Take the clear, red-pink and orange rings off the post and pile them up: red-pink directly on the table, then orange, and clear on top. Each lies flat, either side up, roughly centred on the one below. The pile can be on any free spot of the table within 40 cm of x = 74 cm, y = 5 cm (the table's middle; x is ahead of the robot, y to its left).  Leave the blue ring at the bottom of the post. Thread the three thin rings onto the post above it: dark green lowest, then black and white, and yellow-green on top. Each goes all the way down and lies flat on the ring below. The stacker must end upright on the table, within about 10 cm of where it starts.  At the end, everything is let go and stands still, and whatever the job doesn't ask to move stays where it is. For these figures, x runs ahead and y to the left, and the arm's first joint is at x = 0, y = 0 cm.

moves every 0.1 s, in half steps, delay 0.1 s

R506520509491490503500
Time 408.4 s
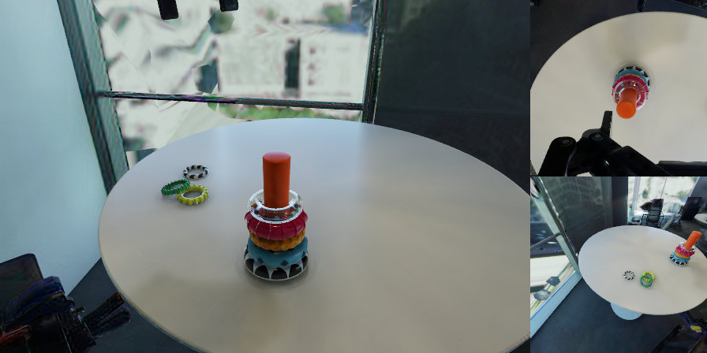C529 R480514359512599493420514558088e377445292

R513542519481482505500
R523576532466468510500
R533600544453456514500
R543616554444450517500
R550624560440446518500
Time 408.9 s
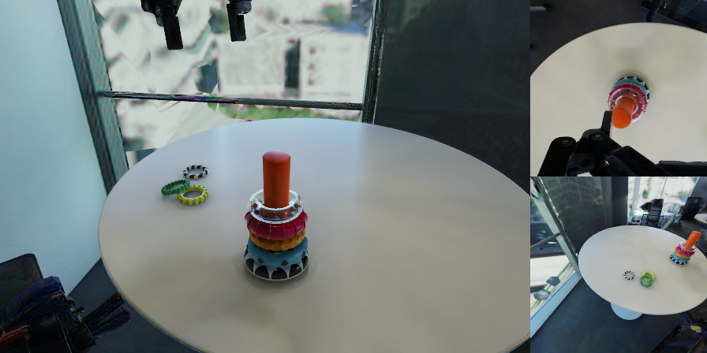C529 R482527363510597476410519539088e386444301

R552624560440444520500
R554622560438444519500
R554618560438444519500
R554616560438444519500
R552612560442446520500
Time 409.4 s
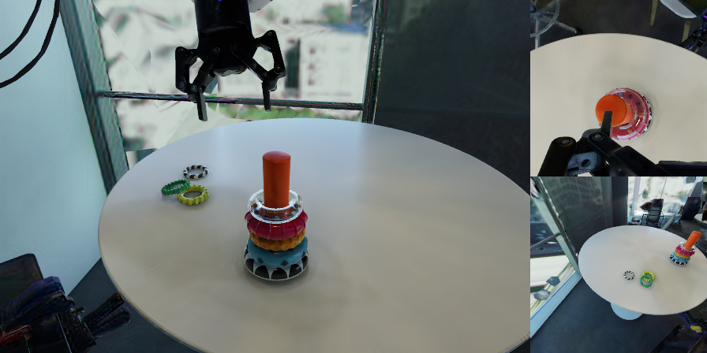C529 R489549372513585448401517502088e406447322

R552608560444450518500
R546588551452458516500
R539568543459466511500
R529536530474478508500
R521508518485488503500
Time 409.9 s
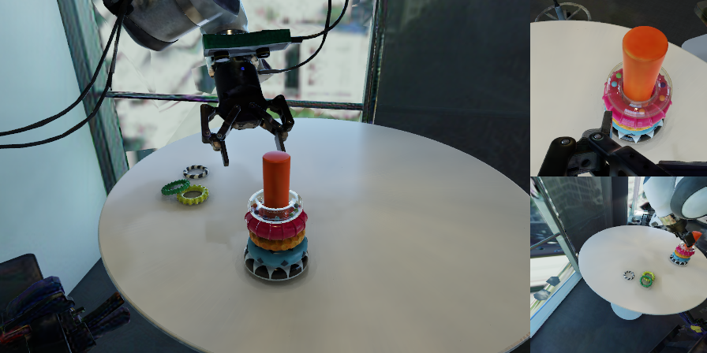C529 R495571381524567429405502469088e421460343

R515490509492494501500
R509480504
R506482501
R504486501
R502490498
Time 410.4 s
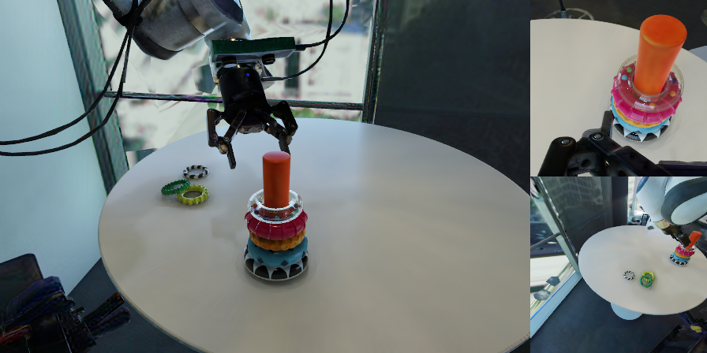C529 R497570382525565428405500468088e423463346

R500494500
hold
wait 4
R506516479
R511530461
R516544442
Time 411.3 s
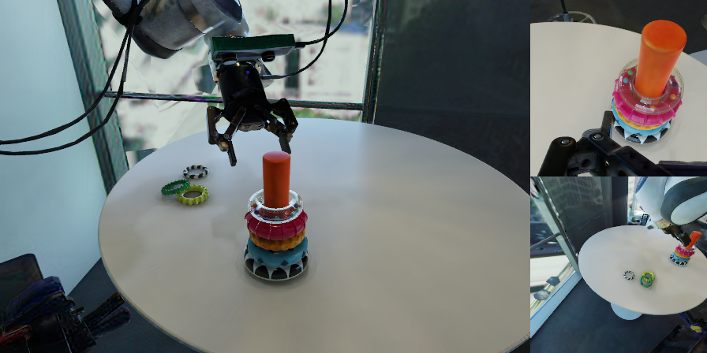C529 R497570381526563427406500467088e424463346

R522556431
R523558429
R520554431
R515540436
R513526439506500499500
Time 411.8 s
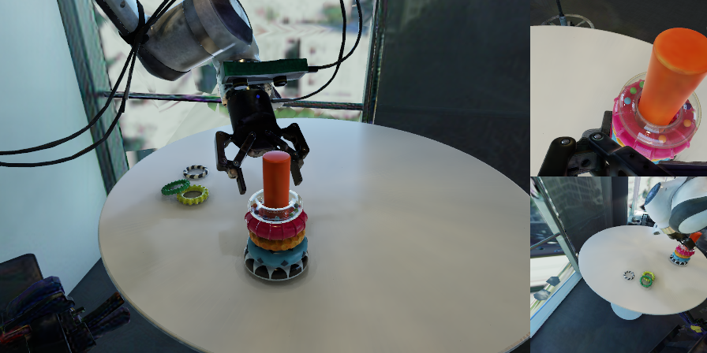C529 R502578369525562426406498467088e426463344

R508516457506500499500
R501508472507500497500
R497502485507500497500
R494502491507500497500
R493502493507500497500
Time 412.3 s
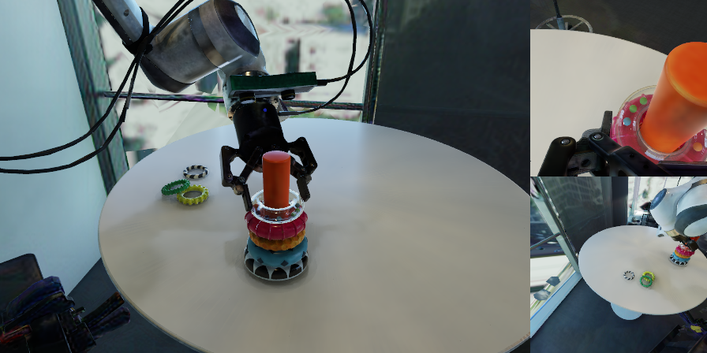C529 R504579365524562426406498467088e427463343

R493502493507500497500
R495502491507500497500
R497500493
R499498496502500498460
R498498500500500500460
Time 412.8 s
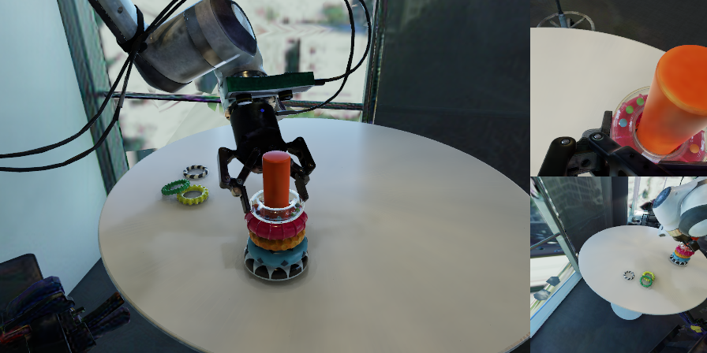C529 R503580364525564428406500467085e425461341

R500500502500500500464
R502502502500500500466
R502472502500500500466
R502442502500500500466
R502406502
R498378500
